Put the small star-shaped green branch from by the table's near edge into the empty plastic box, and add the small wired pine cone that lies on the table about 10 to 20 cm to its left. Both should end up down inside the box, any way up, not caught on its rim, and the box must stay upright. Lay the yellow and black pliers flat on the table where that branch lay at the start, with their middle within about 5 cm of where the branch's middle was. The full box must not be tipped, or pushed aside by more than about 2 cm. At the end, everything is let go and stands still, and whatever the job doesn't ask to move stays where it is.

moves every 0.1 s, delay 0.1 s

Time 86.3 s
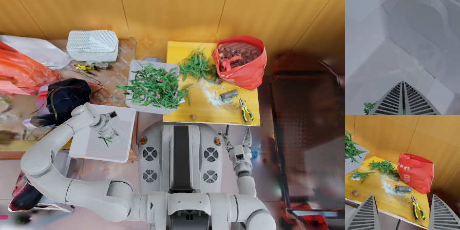C569 R580790344502535594594467511119e540753187 L424828346521598498554486417001e391691285

hold
hold
hold
L500500500500500500540
L500500500500500500540
L500500500500500500534
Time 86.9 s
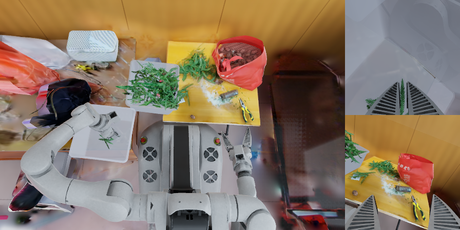C569 R580790344502535594594467511119e540753187 L424828346521598498554486417025e391691285

L500500500500500500514
L500500500500500500507
hold
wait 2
L501485500
L502471501
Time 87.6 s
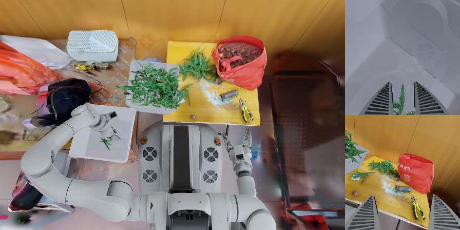C569 R580790344502535594594467511119e540753187 L424828345521598497554486417048e392690285

L505458508502499506500
L507453510503499512500
L510451509502500515500
L510454507501500516500
L509458503501500517500
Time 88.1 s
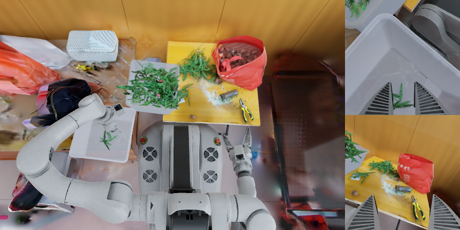C569 R580790344502535594594467511119e540753187 L429806350507600501556497417048e396679286

L508460502500500517500
L507462502500500517500e544460525
L506464503500500516500e556453520
L501474508502501510500
L497488506502501505500
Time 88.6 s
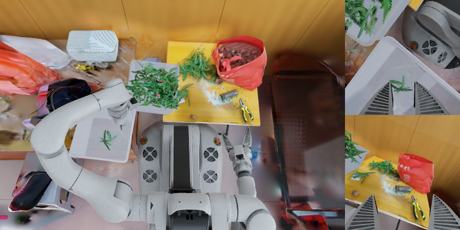C569 R580790344502535594594467511119e540753187 L434788352482598502556512418048e414662296

L498498500
hold
hold
hold
hold
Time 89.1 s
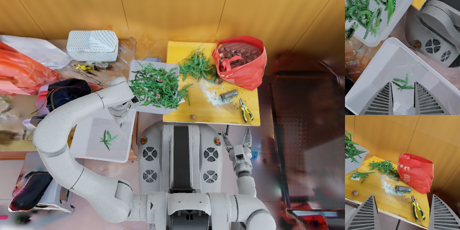C569 R580790344502535594594467511119e540753187 L434787353479598503555514418048e417659296

hold
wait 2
L505498503500501500500e504499502
L520495510501504501500e515495509
L542494515503509502500e529492517
L562495516503513503500e541492522
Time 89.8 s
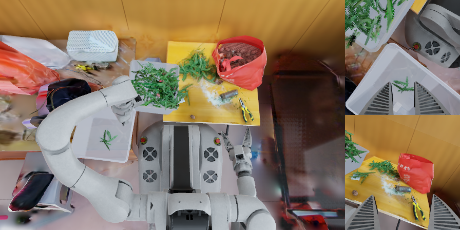C569 R580790344502535594594467511119e540753187 L440785355479598505552516416048e421658298

L578499510502515502500e549494525
L586505499501516501500e552498524
L584509489500516499500e548502520
L570511483499513499500e539504515
L545509486499508499500e526504510
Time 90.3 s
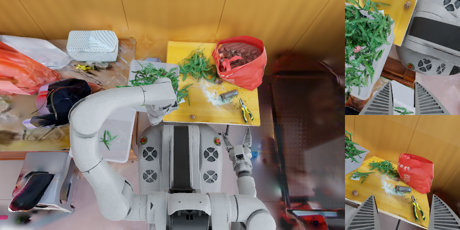C569 R580790344502535594594467511119e540753187 L479784355481597514529519406048e442656308

L519506494499504500500e512503505
L506503499
L502501500
hold
hold
